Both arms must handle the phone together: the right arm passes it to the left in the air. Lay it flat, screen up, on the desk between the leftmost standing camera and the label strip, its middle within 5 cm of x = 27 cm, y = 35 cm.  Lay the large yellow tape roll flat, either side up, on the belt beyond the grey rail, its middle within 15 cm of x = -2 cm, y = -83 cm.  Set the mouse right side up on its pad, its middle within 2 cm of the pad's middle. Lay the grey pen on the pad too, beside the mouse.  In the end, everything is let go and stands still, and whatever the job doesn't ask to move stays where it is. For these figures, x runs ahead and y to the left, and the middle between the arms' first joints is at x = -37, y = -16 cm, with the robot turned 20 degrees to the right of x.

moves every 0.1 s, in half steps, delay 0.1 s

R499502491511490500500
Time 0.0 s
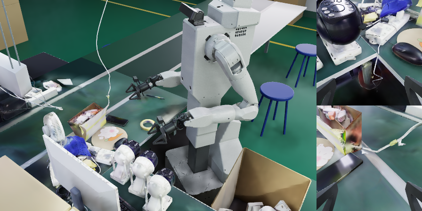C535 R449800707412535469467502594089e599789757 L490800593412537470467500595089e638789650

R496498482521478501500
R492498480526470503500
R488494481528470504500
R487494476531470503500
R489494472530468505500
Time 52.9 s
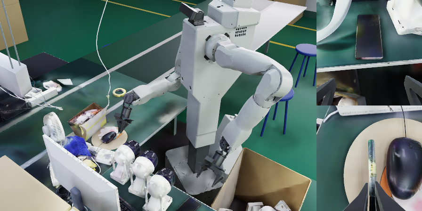C535 R442821626470575441411500546009e533795736 L559809519446560442427500568089e633678539

R492514476
R486522491
R485524495
R491514497e508500484
R494508494e511500483
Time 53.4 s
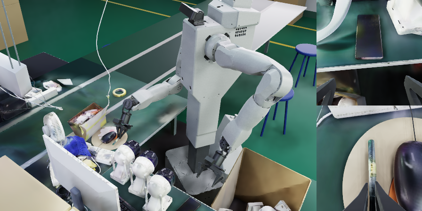C535 R440826623470576443412501548009e535795728 L559809519446560442427500568089e633678539

R496508492
R500512494
R499518497
R499516496
R498514495
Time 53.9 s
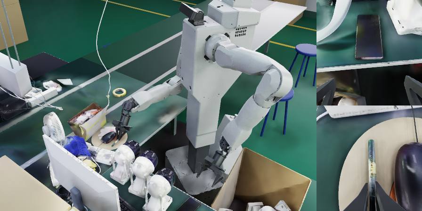C535 R439828621469575442412501548009e536795726 L559809519446560442427500568089e633678539

R499508497
R500506500
R500506500
R500506500
R499506502
R500504500
R499504502
R499504502
R499504502
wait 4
R499504502500500500516
R499504502500500500516
R499504502500500500514
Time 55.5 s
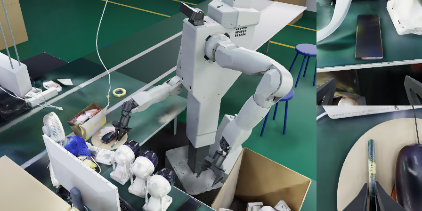C535 R438829621468574441413500548022e536795725 L559809519446560442427500568089e633678539

R504502499
R507502498
R507502498
R504502499
R508476503
R509448505
R514422526499500502540
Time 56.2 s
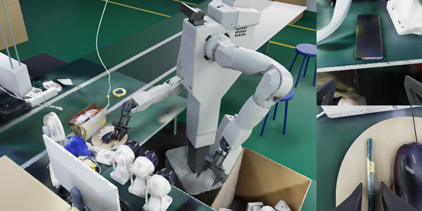C535 R441827621471576442412503547024e539795724 L559809519446560442427500568089e633678539

R509402552498502506540
R514408567498504506540
R540416559496502501532e609502435
R539438533494502500520e574500459
R512464515495504502508
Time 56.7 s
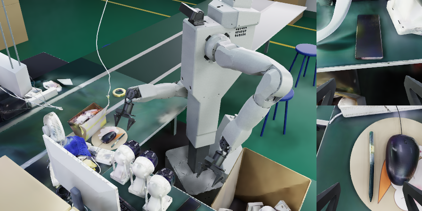C535 R446811632471576442411502546085e551796719 L559809519446560442427500568089e633678539

R489488507
R481488510
R481486510
R484488509
R484488509
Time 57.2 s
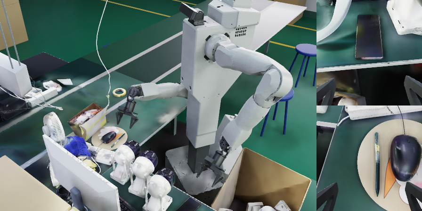C535 R448810633471575441412503547088e555796717 L559809519446560442427500568089e633678539

R489490507
R492492504
R495494502
hold
hold
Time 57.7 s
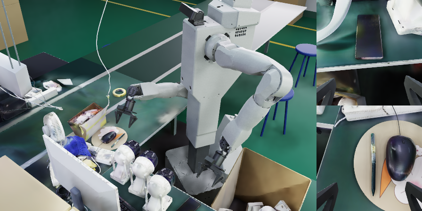C535 R447809634470575441412502547088e554796717 L559809519446560442427500568089e633678539

hold
hold
hold
hold
hold
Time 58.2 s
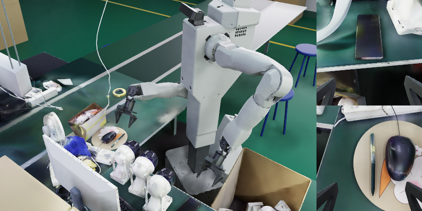C535 R447809634470575441412502548088e554796717 L559809519446560442427500568089e633678539

hold
hold
hold
hold
hold
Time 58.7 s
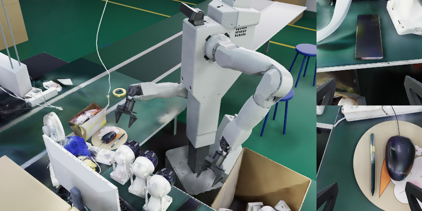C535 R447809634470575441412502548088e554796717 L559809519446560442427500568089e633678539

hold
hold
hold
hold
hold
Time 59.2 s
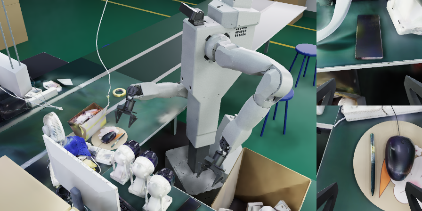C535 R447809634470575441412502548088e554796717 L559809519446560442427500568089e633678539

done
